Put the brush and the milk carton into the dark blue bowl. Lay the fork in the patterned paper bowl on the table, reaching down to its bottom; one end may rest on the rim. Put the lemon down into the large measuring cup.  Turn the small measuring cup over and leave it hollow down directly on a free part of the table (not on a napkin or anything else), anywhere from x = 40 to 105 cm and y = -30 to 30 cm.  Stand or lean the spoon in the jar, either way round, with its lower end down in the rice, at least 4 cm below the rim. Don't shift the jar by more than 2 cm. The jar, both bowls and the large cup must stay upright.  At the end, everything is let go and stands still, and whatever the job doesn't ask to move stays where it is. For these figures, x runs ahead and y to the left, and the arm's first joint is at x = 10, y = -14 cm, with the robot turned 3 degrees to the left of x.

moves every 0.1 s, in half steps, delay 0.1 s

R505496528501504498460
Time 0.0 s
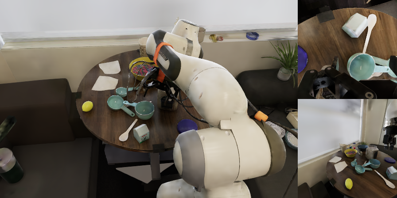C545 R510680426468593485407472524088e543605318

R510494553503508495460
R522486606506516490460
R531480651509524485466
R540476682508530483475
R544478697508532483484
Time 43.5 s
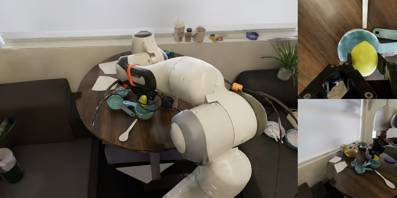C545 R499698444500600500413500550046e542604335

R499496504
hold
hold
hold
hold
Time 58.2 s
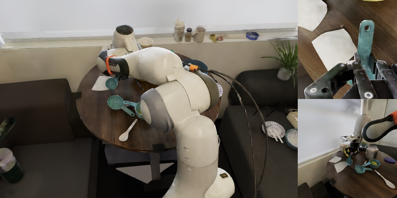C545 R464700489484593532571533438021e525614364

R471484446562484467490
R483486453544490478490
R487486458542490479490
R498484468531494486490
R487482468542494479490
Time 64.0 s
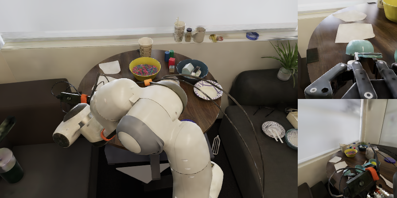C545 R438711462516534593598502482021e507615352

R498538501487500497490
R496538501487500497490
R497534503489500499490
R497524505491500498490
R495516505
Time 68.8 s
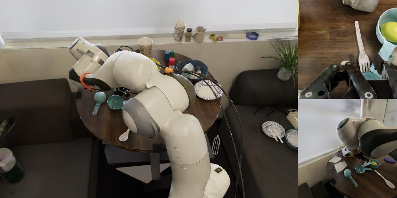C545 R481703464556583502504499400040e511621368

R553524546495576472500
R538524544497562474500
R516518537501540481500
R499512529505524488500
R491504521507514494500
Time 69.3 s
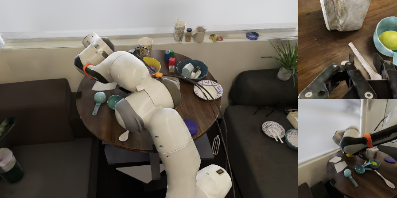C545 R493706468564573474467495406040e503638384

R490498515508512498500
R493496512508510498500
R497498511506510498500
R499502511506506498500
R500504508
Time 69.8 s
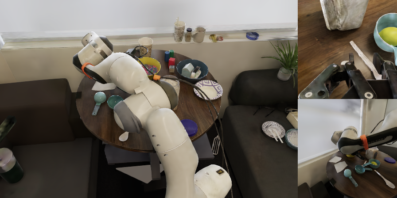C545 R491706470564572473463497407040e502643386

R502504506
hold
hold
hold
hold
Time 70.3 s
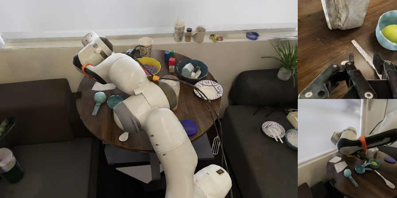C545 R491707471564572473462499408040e502644387

R518518491
R533536485498500499500
R533538485
R541542481
R540536477
R539532475
R537526474
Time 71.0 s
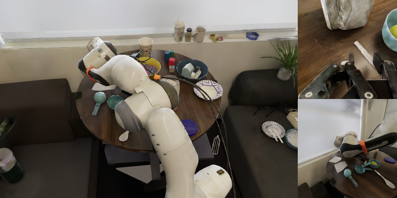C545 R496714470564571471460498408040e503643387

R532520473
R525512477
R521510478
R520510480
R520512482
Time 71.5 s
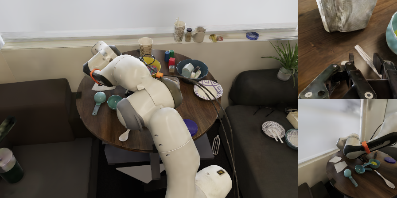C545 R500718468564571470460498408040e505639385

R523514484
R525514483
R521510486
R517510487
R514510490
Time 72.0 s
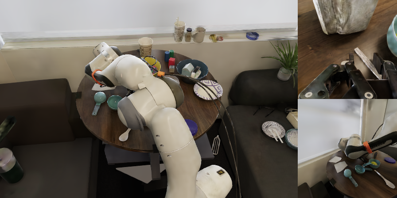C545 R502719467564571470460497409040e506637384

R512510491
R511508493
R512504491
R509504487
R507504486
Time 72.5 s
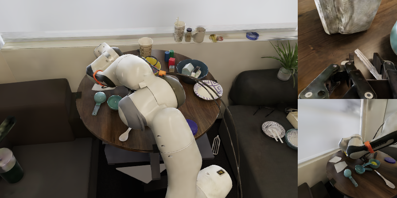C545 R503719467563572472461499408040e507636383

R503506487
R500504492
hold
hold
hold
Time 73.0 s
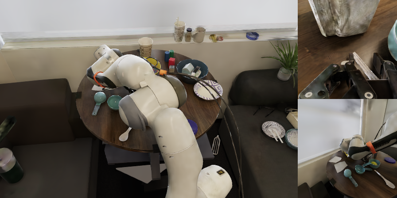C545 R504720465564571472462498408040e507634382

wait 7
R499500502500502500460
R499500502500502500460
R499500502500502500463
R501502502498502501473
R500502500498502501482
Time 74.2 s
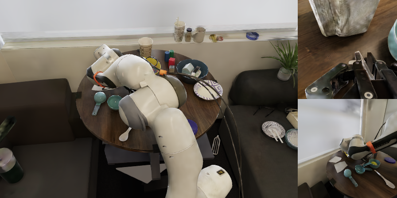C545 R503720465564572473462499408014e507634382

R500502500498502501489
R500502500498500501489
R500502500498500501489
hold
hold
hold
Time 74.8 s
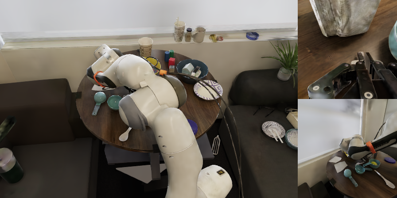C545 R504720466564571472461499408011e507634382

hold
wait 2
R494486502
R490470503
R489446513
R487426522
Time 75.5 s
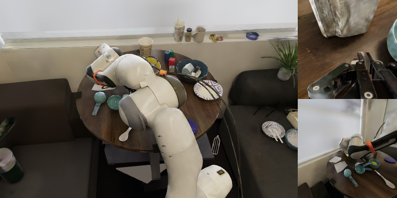C545 R503718466564571471461498408011e507635383

R507420550502494508490
R526420576504492514490
R565428607505488519490
R593434626506488521490
R626446618506486523490
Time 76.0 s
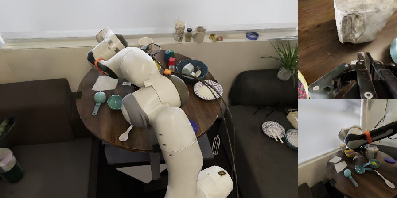C545 R506704475559577474464496407010e510635385

R645458603509484525490
R657472570510484522490
R665478537510484522490
R668484501509484520490
R668488472507484519490
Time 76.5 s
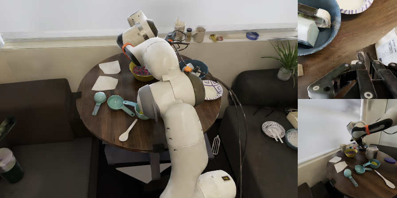C545 R536698493550585481471496404010e523633388

R667496452507484519490
R665504442507484519490
R663514434509484518490
R661520429509484518490
R631522432508486514490
